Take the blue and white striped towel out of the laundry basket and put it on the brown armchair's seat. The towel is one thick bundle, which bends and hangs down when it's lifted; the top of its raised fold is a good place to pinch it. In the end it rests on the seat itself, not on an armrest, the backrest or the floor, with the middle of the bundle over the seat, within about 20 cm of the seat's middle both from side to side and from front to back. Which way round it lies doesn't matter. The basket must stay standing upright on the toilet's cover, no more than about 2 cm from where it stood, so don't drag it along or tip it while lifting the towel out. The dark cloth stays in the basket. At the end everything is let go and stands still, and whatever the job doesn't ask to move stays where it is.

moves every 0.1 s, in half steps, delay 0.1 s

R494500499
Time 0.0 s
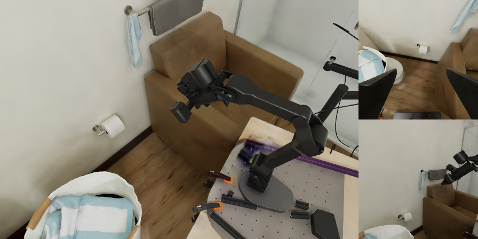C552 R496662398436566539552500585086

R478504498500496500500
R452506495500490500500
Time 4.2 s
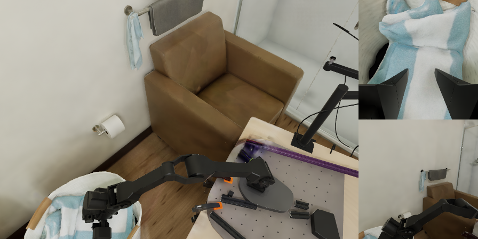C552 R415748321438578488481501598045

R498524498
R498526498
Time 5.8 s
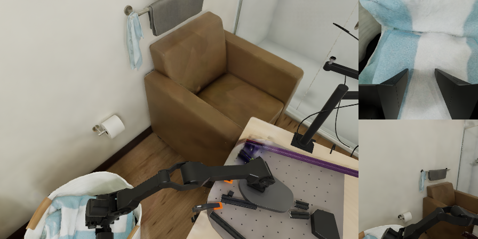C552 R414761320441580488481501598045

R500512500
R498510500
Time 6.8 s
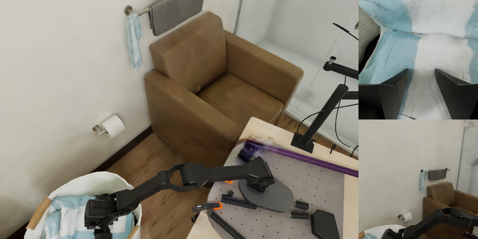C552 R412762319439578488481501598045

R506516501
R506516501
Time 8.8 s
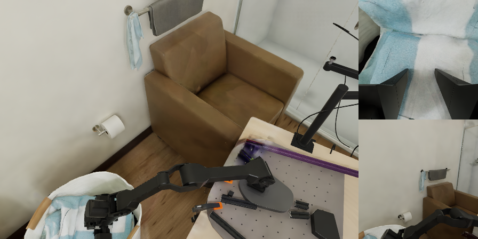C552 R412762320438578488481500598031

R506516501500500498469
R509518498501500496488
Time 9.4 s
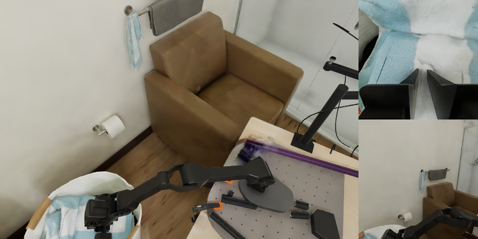C552 R412762320438578488481500598010

R508518501
R508516499
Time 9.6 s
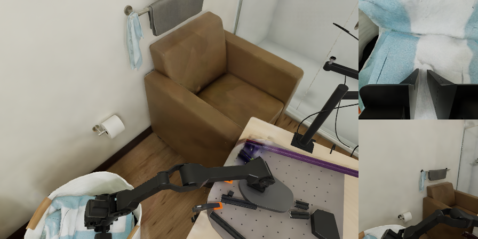C552 R412762320438578488481500598010

R508518499
R508518501
R508514501
R510516502
R508516499
R508518501
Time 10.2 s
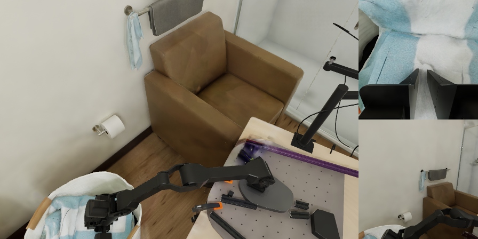C552 R412762320438578488481500598010

R508516501
R508516499
R508516501
R508516501
R508506501
R506492501
R506486501
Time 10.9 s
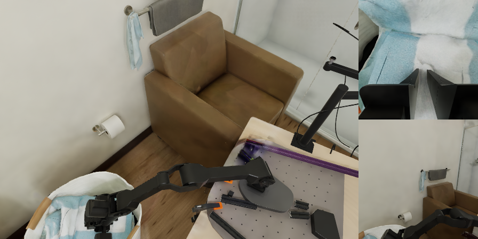C552 R412762320439578488481500598010

R504480501
R502488498
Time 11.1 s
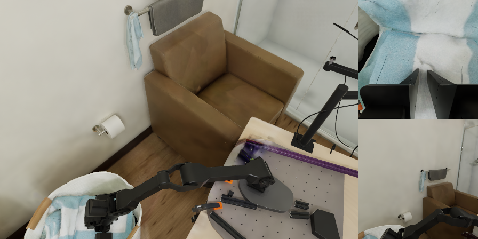C552 R413761320441580489481500598009

R500484500
R498474500
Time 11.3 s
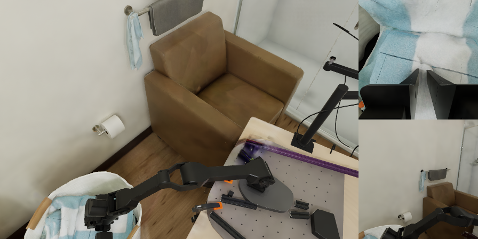C552 R413761320441580489481500598009

R498478498
R496478501
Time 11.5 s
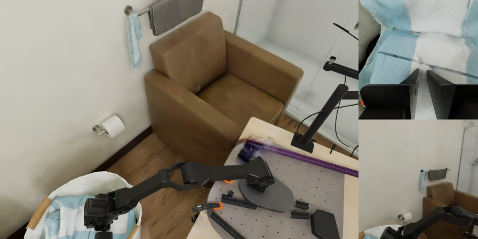C552 R413758320441580489481500598009

R496470501
R496478499
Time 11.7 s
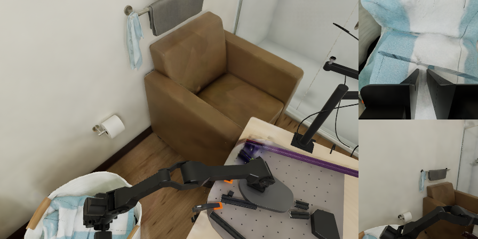C552 R413756320442580489481500598009

R496474499
R496472497
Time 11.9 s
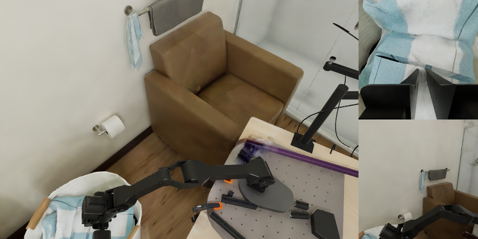C552 R413754320441580489481500598009

R498480498
R496476499
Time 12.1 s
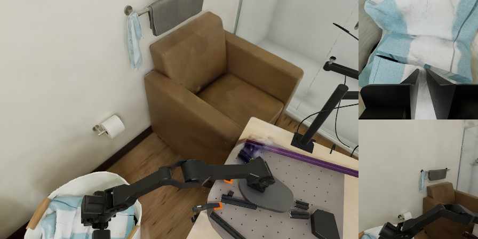C552 R413752320442580489481500598009

R496470497
R496476497
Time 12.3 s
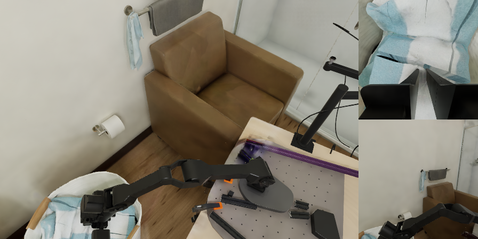C552 R413751320442581489481500598009

R494474501
R494466501
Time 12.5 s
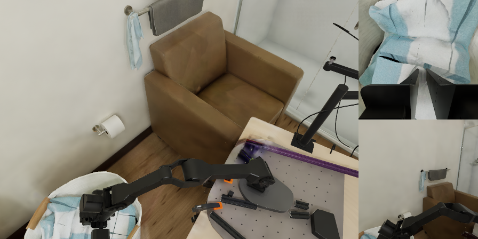C552 R413750320442581489481500598009

R494470501
R494480499
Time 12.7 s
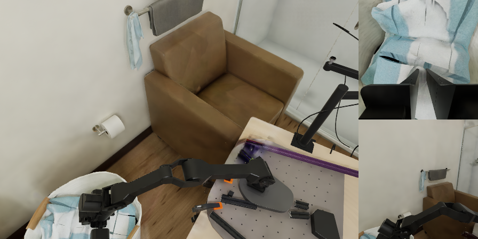C552 R413747320443581489481500598009

R494490499
R496492499
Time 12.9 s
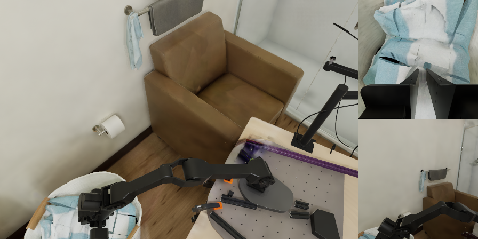C552 R413747320442581489481500598009

R496490499
R496492499
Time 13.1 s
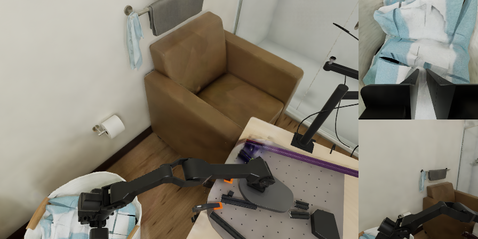C552 R413747320442581489481500598009

R496492499
R496494499
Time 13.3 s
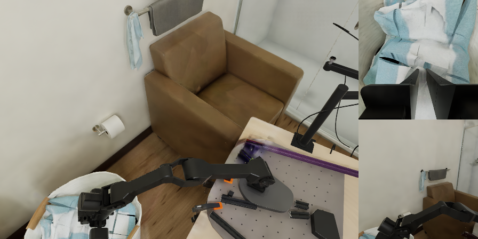C552 R412746320442581489481500598009

hold
hold
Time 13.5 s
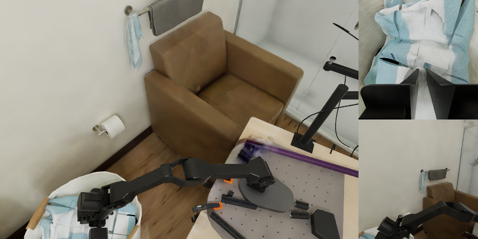C552 R412746320442580489481500598009

hold
hold
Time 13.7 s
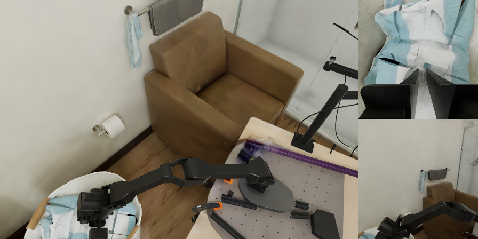C552 R412746320442580489481500598009

R498478500500500502491
R492418499498500510491
R492340499497500518491
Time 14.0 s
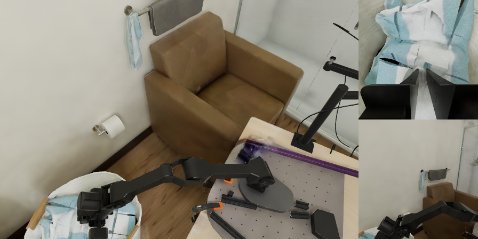C552 R412742320441580488481500598009

R500276500495500526491
R518244503495500529491
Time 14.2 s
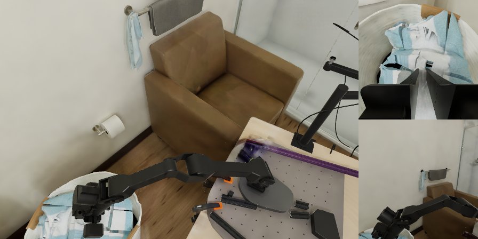C552 R410719319434574487481500598009

R537244507495500529491
R553274512495502526491
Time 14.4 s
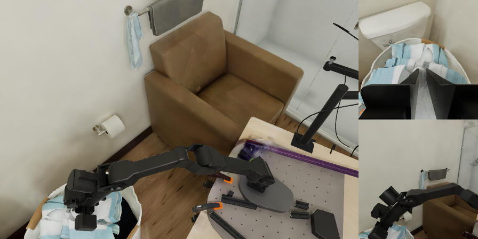C552 R412692319426565485480501598009

R557324513496500520491
R541390510498500512492
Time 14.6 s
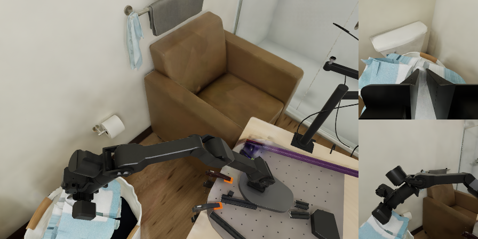C552 R417671320420558484481501598008

R517460505
hold
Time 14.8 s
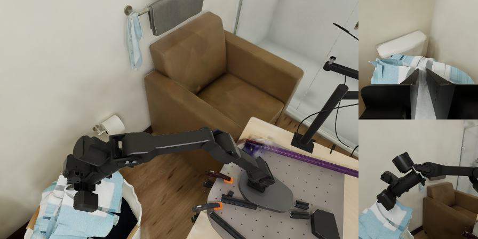C552 R419665321419557484481501598008

R500510500
R500504500
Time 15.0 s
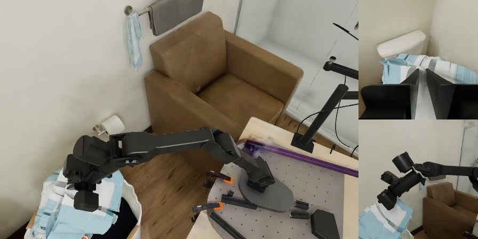C552 R419666321420557484481501598008

R500506502
hold
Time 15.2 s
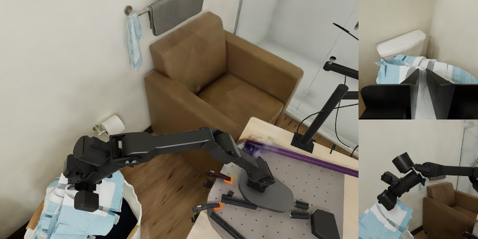C552 R419666321420557484481501598008

hold
hold
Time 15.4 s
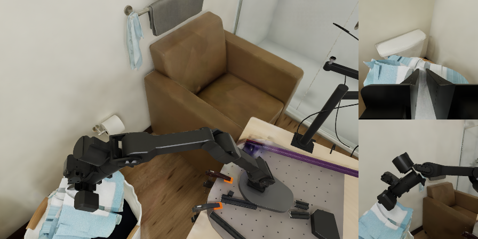C552 R419667321420558484481501598008

hold
hold
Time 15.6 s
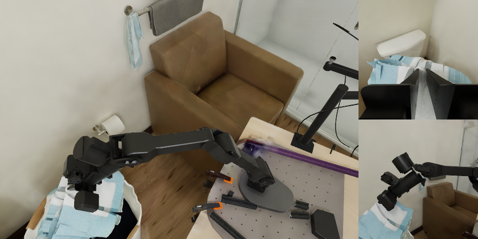C552 R419667321420558484481501598008

hold
hold
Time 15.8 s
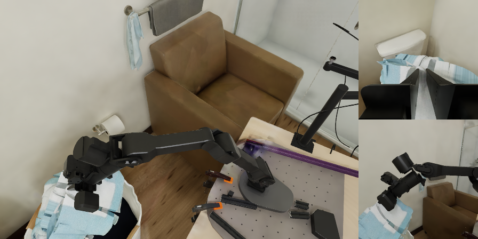C552 R419667321420558484481501598008

hold
hold
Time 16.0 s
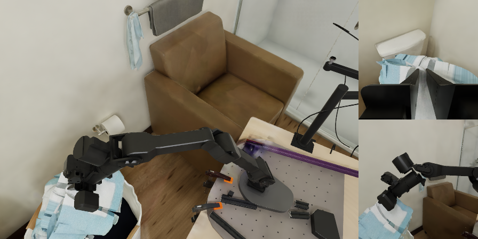C552 R419667321420558484481501598008

hold
hold
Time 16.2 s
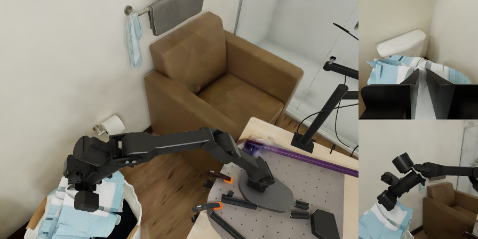C552 R419667321420558484481501598008

hold
hold
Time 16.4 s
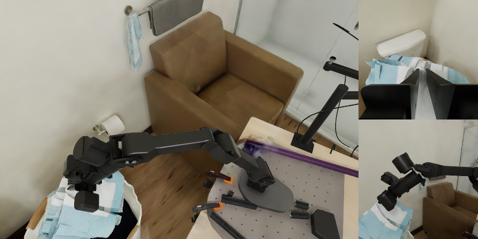C552 R419667321420558484481501598008

hold
hold
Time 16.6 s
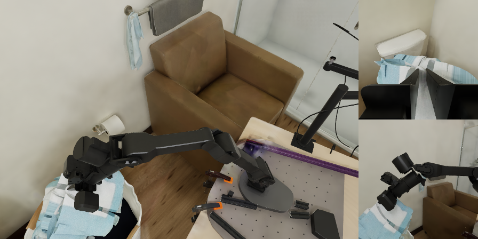C552 R419667321420558484481501598008

hold
hold
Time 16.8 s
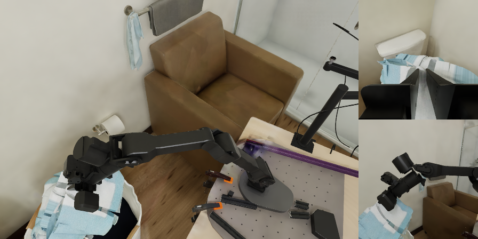C552 R419667321420558484481501598008

hold
hold
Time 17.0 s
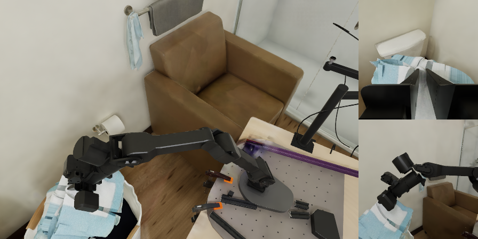C552 R419667321420558484481501598008

hold
hold
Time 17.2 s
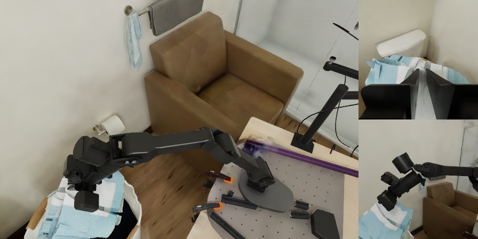C552 R419667321420558484481501598008

hold
hold
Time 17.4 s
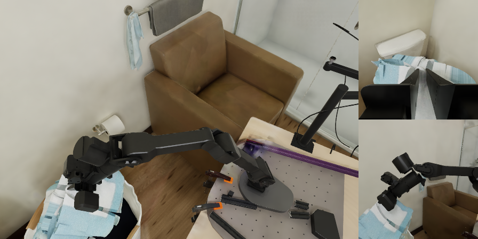C552 R419667321420558484481501598008

hold
hold
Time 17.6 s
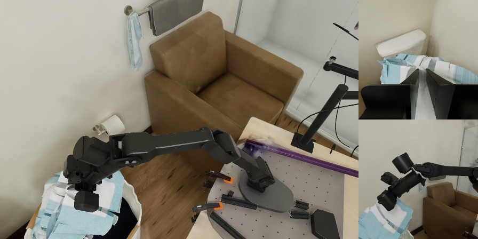C552 R419667321420558484481501598008

hold
hold
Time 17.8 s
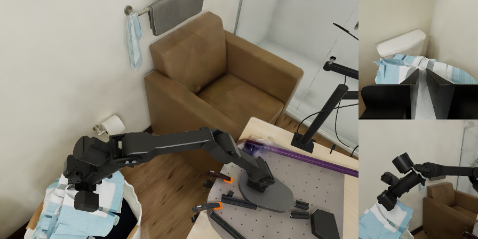C552 R419667321420558484481501598008

hold
hold
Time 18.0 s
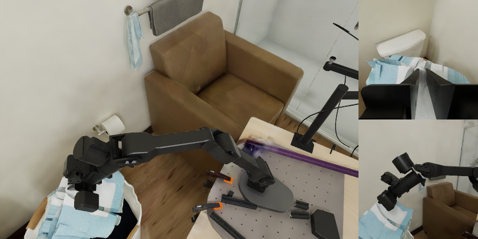C552 R419667321420558484481501598008

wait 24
R499500508
R494500533500506500492
R487502571500514500492
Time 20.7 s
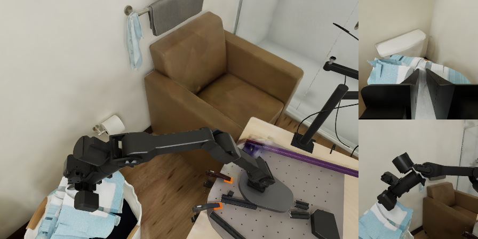C552 R419667323420557485482501598008

R483506611500522500492
R483510645500526500492
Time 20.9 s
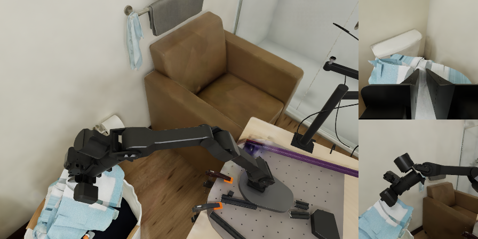C552 R417667333419557490488501599008

R489512677500532498492
R500512706500538498492
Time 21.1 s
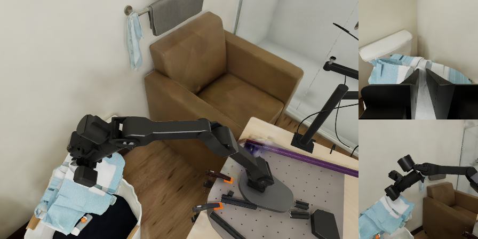C552 R416668350418558499500501600008

R516512731500542500492
R537514749500546500492
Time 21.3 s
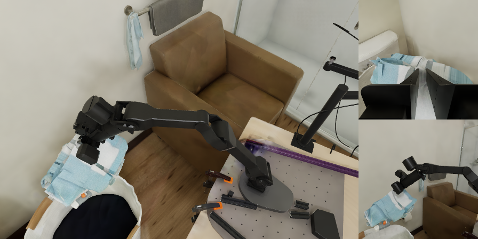C552 R417669373419558511514501599008

R563516764500548498492
R590516773500552498492
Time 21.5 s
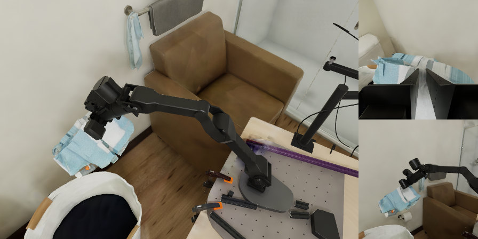C552 R422670400422558524530501595008

R618516772500554500492
R651516770500556500492
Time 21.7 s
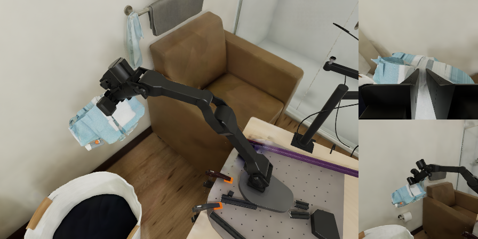C552 R433672427428558538548501588008

R680516757498556498492
R706518740498556498492
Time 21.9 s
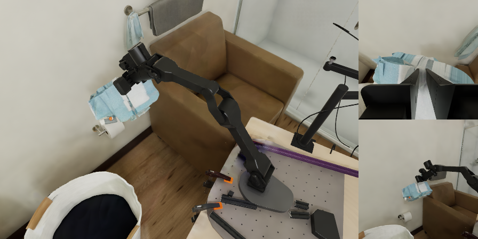C552 R451673454438559552564501577008

R730518720500556500492
R747520694500556500492
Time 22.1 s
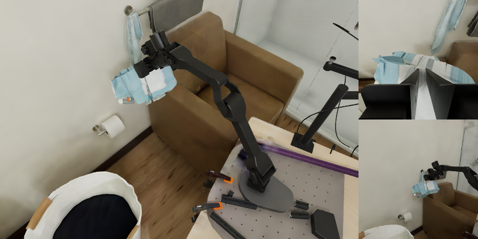C552 R473675477449559563578501562008

R758516664498554500492
R764514634498554500492
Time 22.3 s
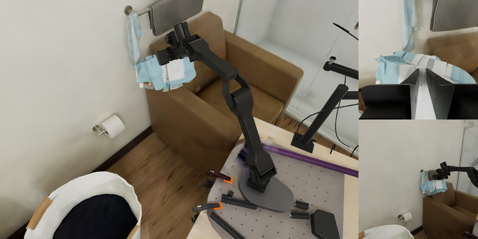C552 R500677495463559571589501546008

R763514606498550500492
R752516577498546498492
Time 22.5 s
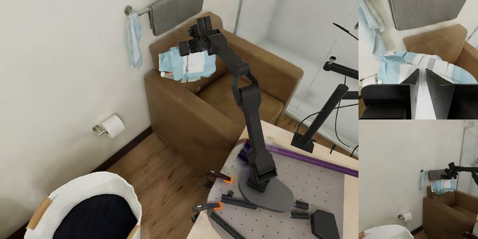C552 R526678506476560577596501529008

R740516553500544500492
R720512533500540500492
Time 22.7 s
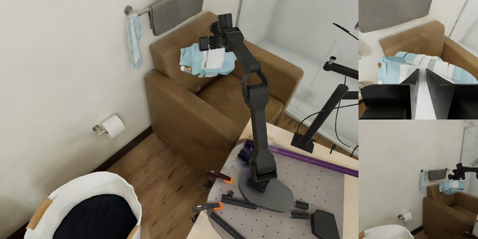C552 R551680512488560579599501514008

R694512516500534500492
R664506504500528500492
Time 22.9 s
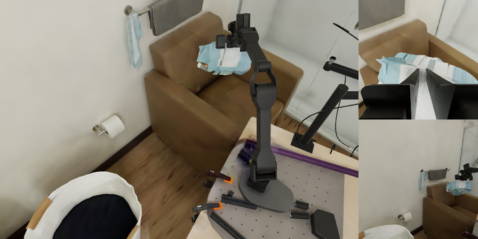C552 R571681514498560580600501502008

R631510496498524500492
R594504495500518500492
